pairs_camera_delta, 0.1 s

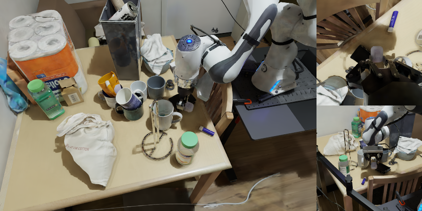R 114 -6 910, 6 54 84, -37 79 -49, 45. Camera 802, -1 -59 -81

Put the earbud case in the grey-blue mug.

position x=-38 y=-69 z=-17 rotation rx=+9.1 ry=-5.7 rz=+20.1 grip=-40
